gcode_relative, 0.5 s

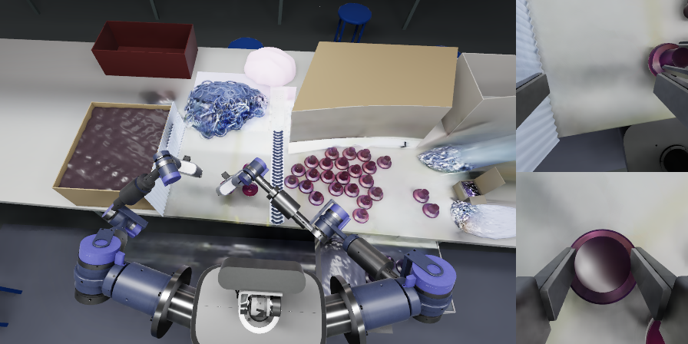R 521 185 85, 35 35 -87, 70 -71 0, 43. L 506 334 207, 34 -7 -94, -20 -98 -1, 89. Camera -103 4 1314, 50 2 -87, 6 -100 1

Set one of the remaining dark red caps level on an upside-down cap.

T1 G91 G1 X2.0 Y-0.7 Z3.4 A0.2 B0.5 C0.1 S63.2
T2 G91 G1 X0.0 Y0.0 Z0.0 A0.0 B0.0 C0.0 S90.0
